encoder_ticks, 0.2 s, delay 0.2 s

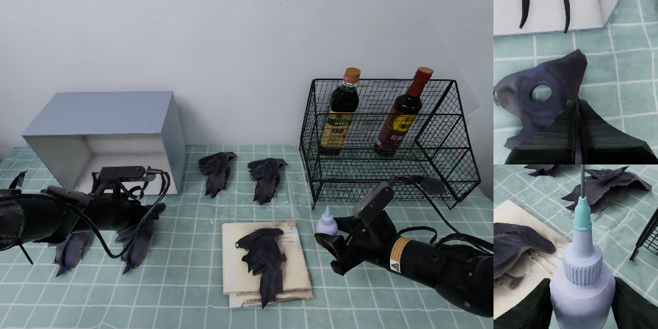R joints 16 84 -18 -33 -29 13, 288 -133 96, 62 51 -59, 65 -76 4, 43. L joints -1 94 -38 -65 12 63, 349 260 67, 52 -15 -84, -9 -99 12, 0. Camera 26 38 561, 69 -2 -72, -2 -100 1
2235,2998,1838,1676,1721,2196,43,2035,3112,1615,1307,2189,2768,0

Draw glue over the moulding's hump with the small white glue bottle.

1868,3274,1800,1164,1322,2090,37,2152,3173,1541,1295,2289,2848,0
